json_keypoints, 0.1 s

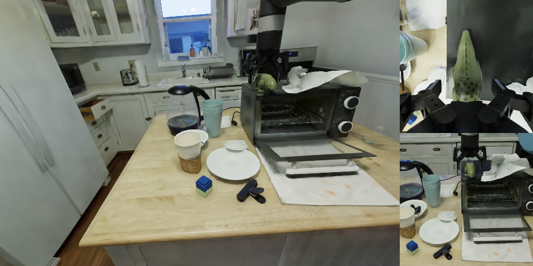R 694 -135 234, 0 0 -100, -58 -82 0, 84. Camera 377 410 350, 71 -53 -46, -63 -78 -7
{"arm": {"points": [693.3, -134.5, 353.9, 723.7, -92.1, 234.0, 663.4, -177.0, 233.9]}}

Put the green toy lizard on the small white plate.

{"arm": {"points": [693.3, -134.5, 354.1, 711.9, -108.6, 234.2, 675.2, -160.4, 234.1]}}
